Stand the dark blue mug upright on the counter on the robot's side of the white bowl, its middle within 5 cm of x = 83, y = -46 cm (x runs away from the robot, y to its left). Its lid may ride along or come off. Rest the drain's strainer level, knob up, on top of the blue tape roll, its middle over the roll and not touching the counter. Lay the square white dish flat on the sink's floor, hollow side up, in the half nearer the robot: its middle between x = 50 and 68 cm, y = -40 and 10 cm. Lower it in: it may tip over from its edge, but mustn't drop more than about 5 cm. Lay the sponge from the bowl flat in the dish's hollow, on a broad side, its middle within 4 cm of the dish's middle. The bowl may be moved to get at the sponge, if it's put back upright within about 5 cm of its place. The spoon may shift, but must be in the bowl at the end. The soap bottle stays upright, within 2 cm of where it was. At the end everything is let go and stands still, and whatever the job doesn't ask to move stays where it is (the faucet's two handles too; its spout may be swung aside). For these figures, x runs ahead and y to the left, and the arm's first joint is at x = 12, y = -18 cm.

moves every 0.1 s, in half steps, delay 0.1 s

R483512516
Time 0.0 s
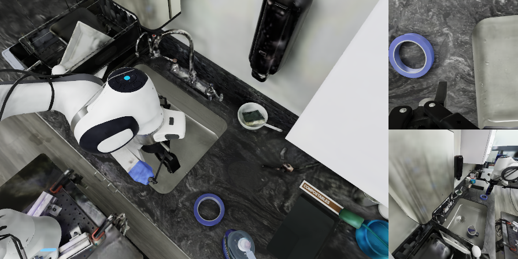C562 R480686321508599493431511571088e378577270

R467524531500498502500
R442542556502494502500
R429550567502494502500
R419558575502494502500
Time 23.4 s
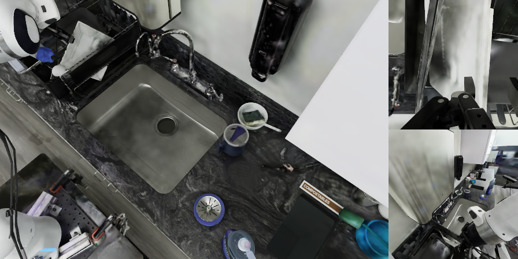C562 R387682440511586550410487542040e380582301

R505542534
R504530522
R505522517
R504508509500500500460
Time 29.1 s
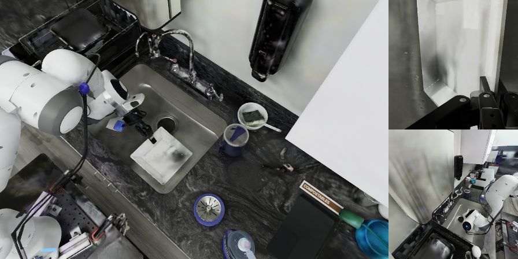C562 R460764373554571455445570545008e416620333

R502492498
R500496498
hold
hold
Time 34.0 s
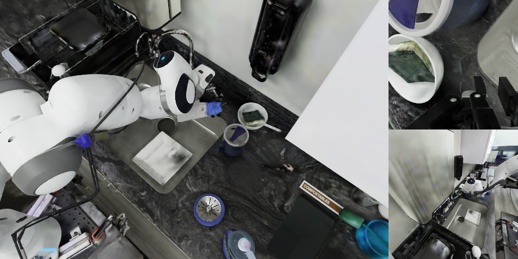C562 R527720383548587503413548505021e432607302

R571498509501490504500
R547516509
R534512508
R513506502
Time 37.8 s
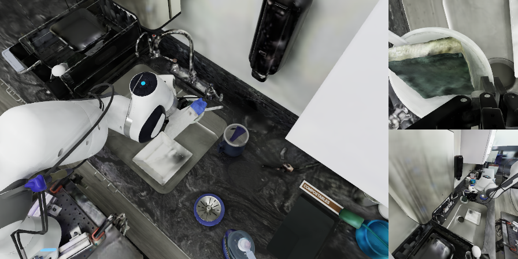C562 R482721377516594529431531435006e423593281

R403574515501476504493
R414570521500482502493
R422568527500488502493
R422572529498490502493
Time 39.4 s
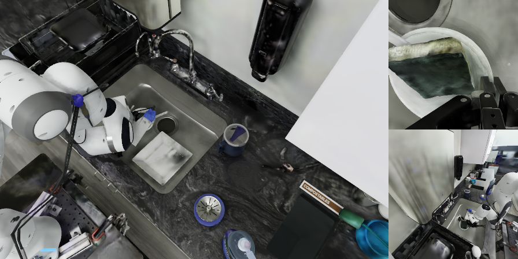C562 R436767391505595530447528420006e417612326

R502496500500498500514
R500496500500498500514
R500496500500500500514
R499502496498500500506
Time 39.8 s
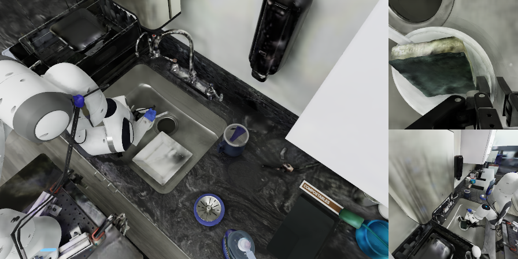C562 R436766391505595530447528420018e417612326

R498502498
hold
R499478494
R497458486
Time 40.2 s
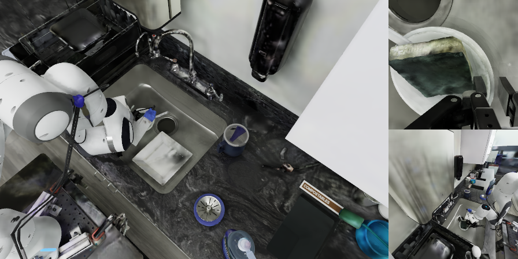C562 R436765391505595530447528420021e416610324

R504440499488496490500
R512440520476490482500
R515456554464486474540
R518474562460484471540
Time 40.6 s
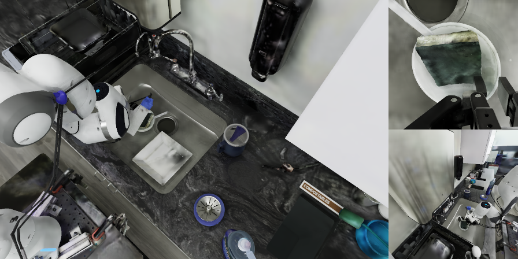C562 R438754393512597519454523414022e412603320

R518490550469488477540
R511494537481492485540
R510500508493496495538
R506502501498498498529
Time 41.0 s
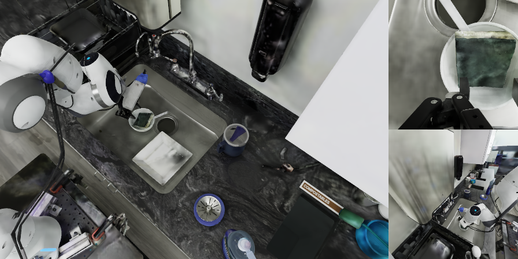C562 R441751402526597502464511407053e406603325

R498504498500498500521
R498502500500500500512
R500502502
hold
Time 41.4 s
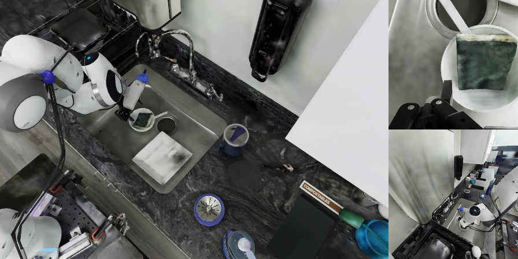C562 R441751402526596501464511407079e407604325

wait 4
R506524499504500499500
R514548497506502497500
R518564499506502497500
R517556505
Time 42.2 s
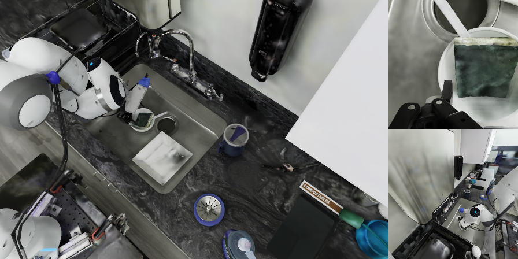C562 R443758401527596503464513408078e407607328

R514534508
R509526504
R507520503
R507522503
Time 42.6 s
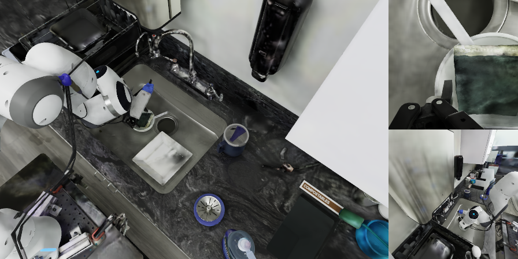C562 R445766402528596503464514408078e409614333

R504512501502500500491
R500504502502500500491
R498498500502500500460
R498496500500500500460
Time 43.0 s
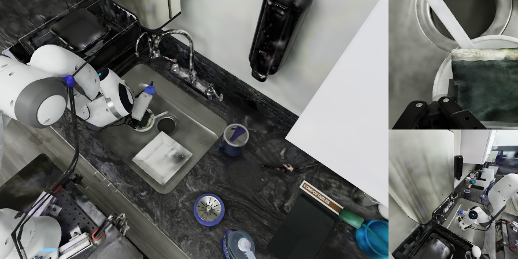C562 R446768402528596504464514408068e410616334

R500496498500500500460
R500498498500500500460
R500498498500500500460
R500500500500500500460
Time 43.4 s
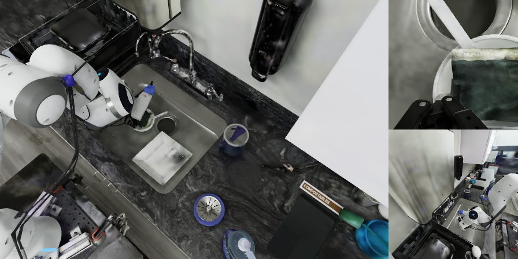C562 R446768402528596504464514408064e410615333

R502478500
R502456498500500502490
R511432486501506514490
R519426474503512524490
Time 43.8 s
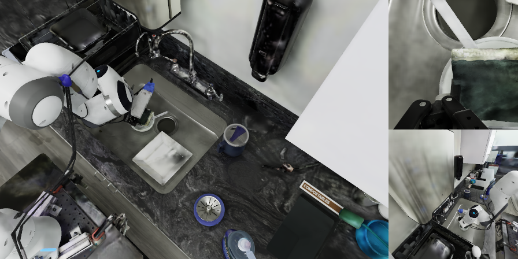C562 R446760402525597504461514409064e412610327

R535446440504512530490
R536470415502512530490
R531496400502514532490
R536500403504512530490
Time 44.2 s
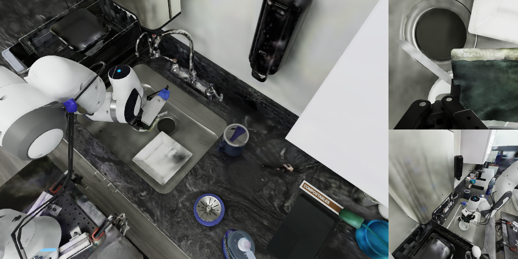C562 R454752388507600505451508413064e421603312

R531502408505510526490
R527502419505510524490
R516500446501506518490
R512500467503504514490
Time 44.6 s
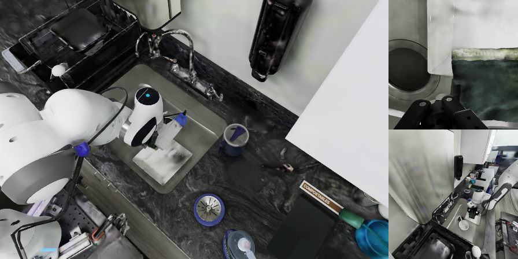C562 R462752368489599507442499418064e430602296

R500502492501502506490
hold
R497502505
hold
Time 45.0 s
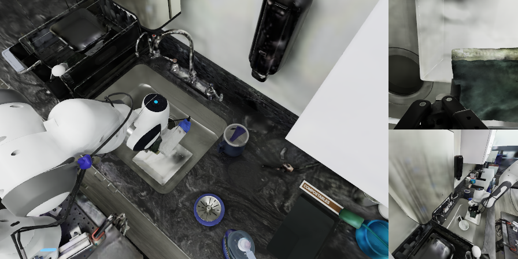C562 R462752367486599508442498419064e431603293

hold
hold
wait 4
R510516490500502500490
R520532480500506500490
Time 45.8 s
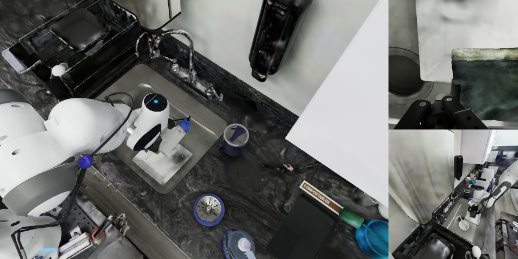C562 R462753366486599508441498419064e433604293

R533554471502508500490
R537562468502508500490
R528560476
R516552489500502498490
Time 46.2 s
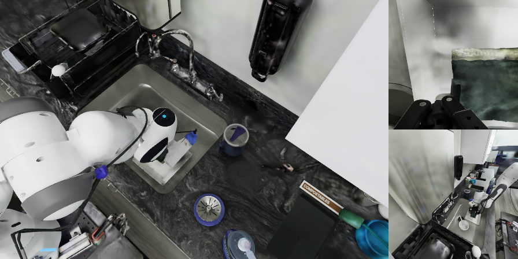C562 R468764360486599509437498422064e437610294

R504536501
R501526504
R502510502502500500516
R504504499502502500516
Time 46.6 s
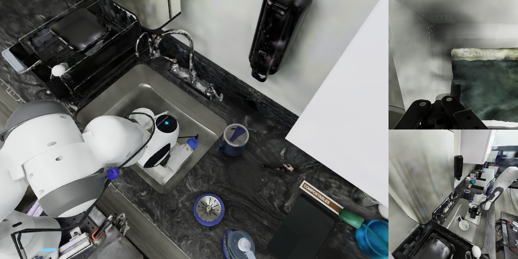C562 R469771359487599508437498423064e441615296

R502498500500500500516
R498498502500500500510
hold
hold
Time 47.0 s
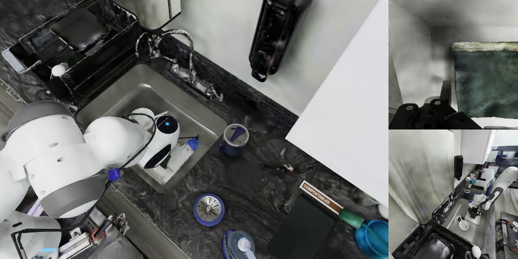C562 R470772359487599508437498423080e441615295

hold
R498476500
R496452503
R471458520506490487500
R445482541511482475500
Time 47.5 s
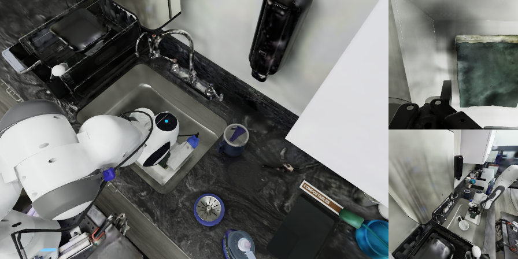C562 R470766360489599509438500422080e438612296

R411502564517482470460
R411494568515482473460
R422470568510486478460
R423458564505492483460
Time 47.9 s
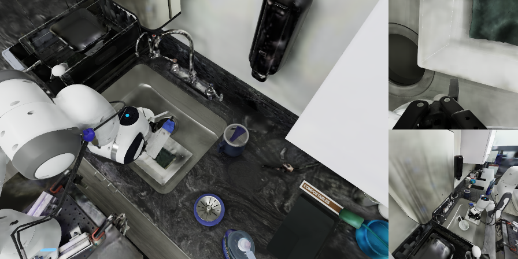C562 R450763376506598521453521414059e423606312

R437458553504496487463
R444466546504496489472
R465480527503496493481
R479486518503498495491
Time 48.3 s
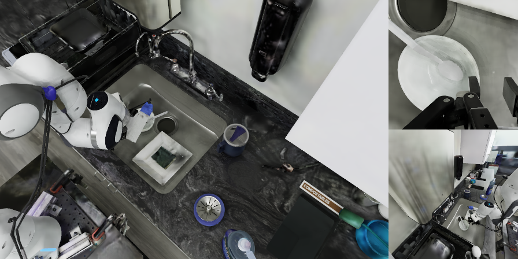C562 R437756386512596524458527413023e407601322

R495492507
hold
hold
hold
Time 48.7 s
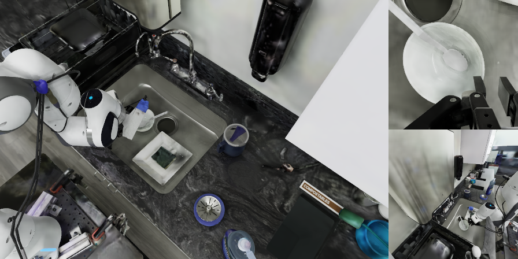C562 R436755387513596524458528413022e405602324

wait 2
R503520506
R506540511
R507554517
R507550517
R506532511
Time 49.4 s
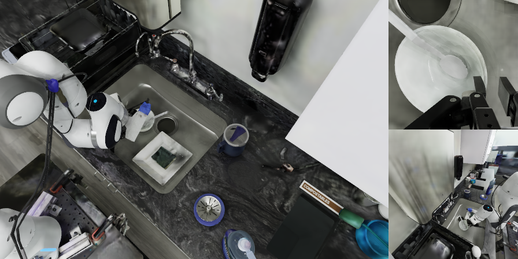C562 R437763389513596524458528413022e406607328

R503522507
R503510504500500500478
R503504504500500500478
R500500502500500500481
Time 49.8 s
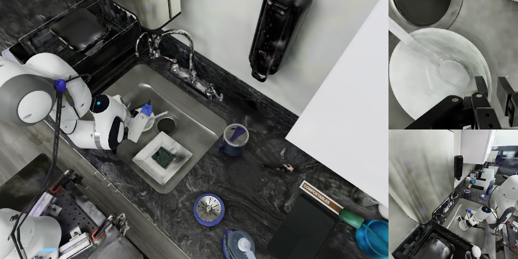C562 R438766390513596524459528413010e407611332

R500500500500500500490
R500500500500500500494
R500500500500500500494
R502480500500500500494
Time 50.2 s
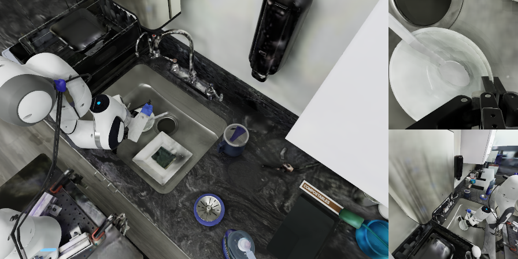C562 R438767390513596524459528413006e407610331

R506460499
R539442492500504500494
R569442487498506500495
R594444482500508500494
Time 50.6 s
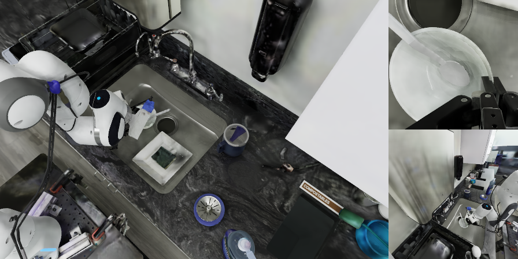C562 R443758390514596524457528414006e408605325

R595442486500508500494
R591436486500508500495
R589434485500512500495
R590426478502518500495
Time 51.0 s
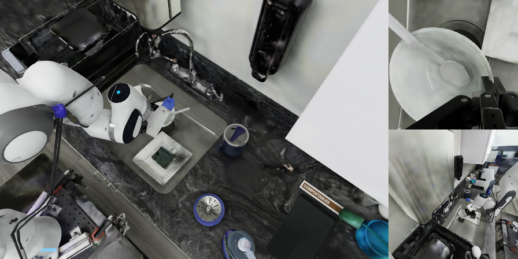C562 R464746386517596523451529418006e417599311

R587422475502522498495
R584410473502528498495
R584406469502532498494
R581402466501536496495
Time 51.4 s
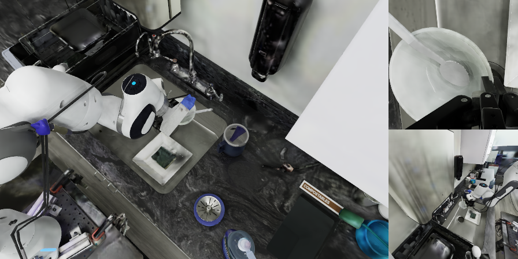C562 R484728380523595522436531430006e416593300

R581402466501538496495
R581404468501538496495
R586406469503538495494
R591434488503538495495
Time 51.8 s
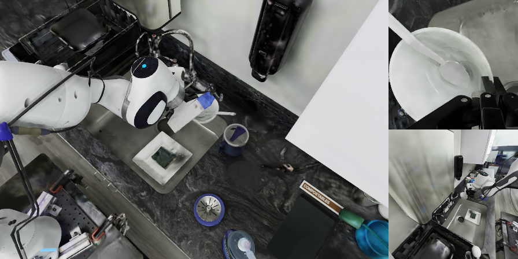C562 R502707373532594516420535451006e410588296

R593462506502536498495
R590502535500530498494
R590522546499524496495
R583534551501522496495
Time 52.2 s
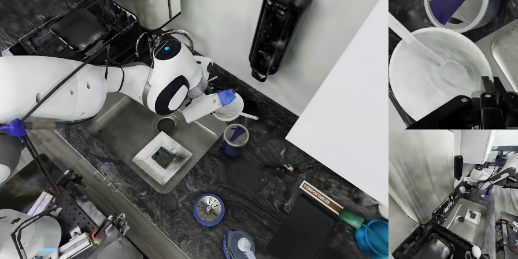C562 R521701375537593509411538473006e416593300

R583534549502522498495
R570538535500518498495
R558546525500514498495
R538554509500510498494
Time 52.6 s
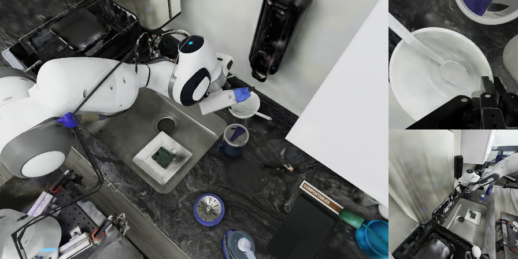C562 R536710384539592504409539487006e427607310

R532558498500506498495
R525556493500506498494
R521556494
R516542497500504498495
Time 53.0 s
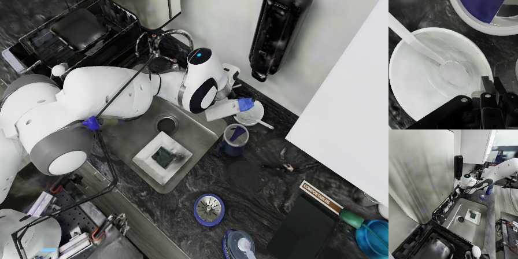C562 R542723383540592502409540491006e432616314

R512530498
R506518499
R504516501
R504510501
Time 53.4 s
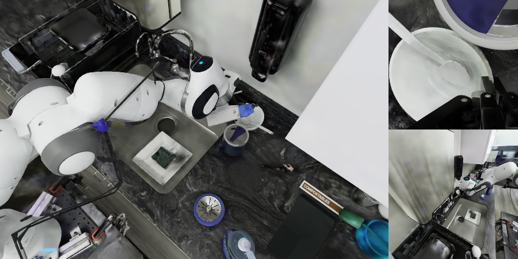C562 R543730383540592501409540493006e434621315

R504502501
R500500500500500500516
R500500500500500500516
R500500500500500500515
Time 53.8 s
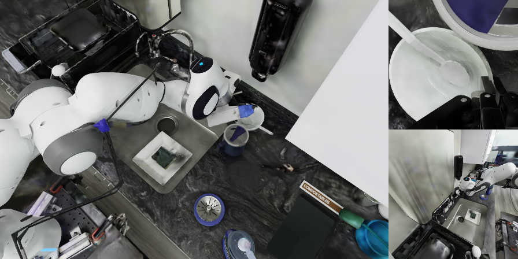C562 R544731383540591502409540493010e434622316

R500502498500500500507
hold
hold
R490478500
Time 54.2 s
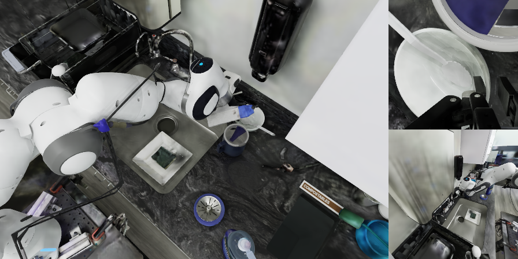C562 R544731383540591501409540493022e434621315

R480456500
R458438496499498504500
R446438492497498507500
R424438488498492513500
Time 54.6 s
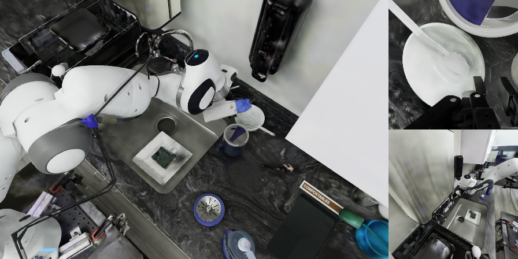C562 R538721383540592501409540492022e430613313

R408436485498488519500
R399428485497486525500
R404424486497486525500
R419432491497486525540
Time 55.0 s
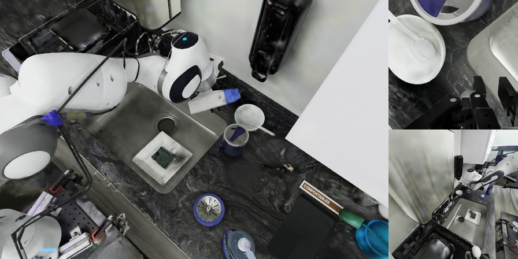C562 R518705381525597502405525482022e420599305

R433442491496486521540
R456460496499490516540
R469474498500494512540
R485490497499496506540
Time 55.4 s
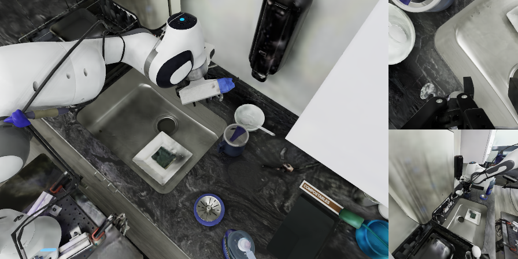C562 R508696380514599502404514475046e415593301

R494496499500498502535
R498500500500500500526
R498500500500500500518
R498500500500500500509
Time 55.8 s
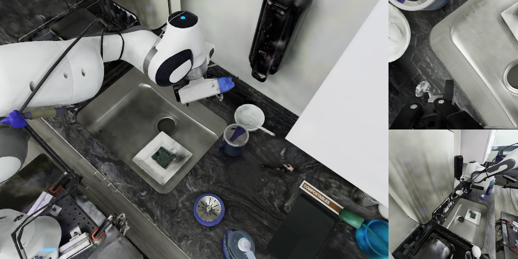C562 R507695379512599502404512475084e415593301

hold
hold
hold
hold
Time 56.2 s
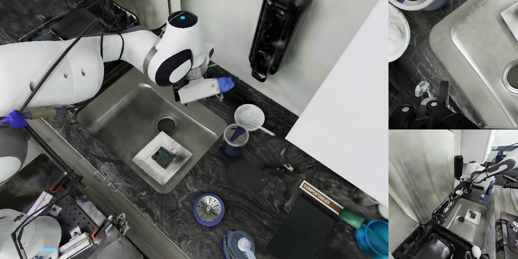C562 R507695379512599502404512474085e415593301

hold
hold
hold
hold
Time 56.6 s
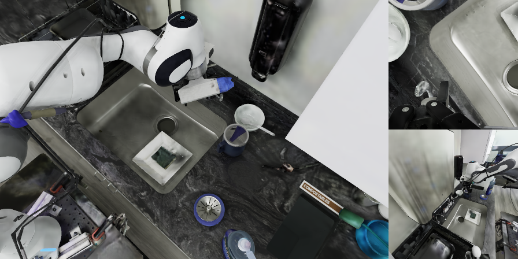C562 R507695379512599502404512474085e415593301

hold
hold
hold
hold
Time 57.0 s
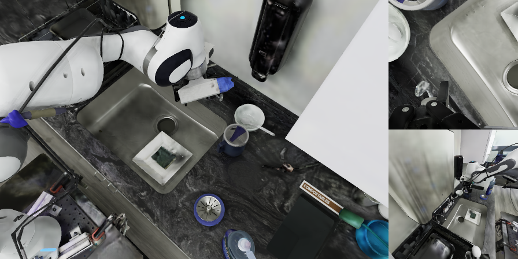C562 R507695379512599502404512474085e415593301

hold
hold
hold
hold
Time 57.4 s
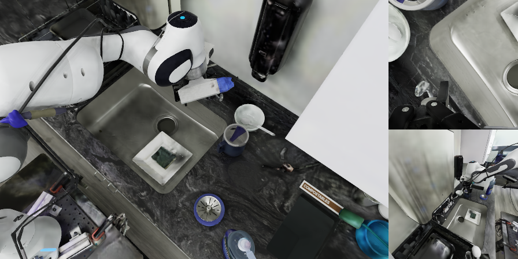C562 R507695379512599502404512474085e415593301

done
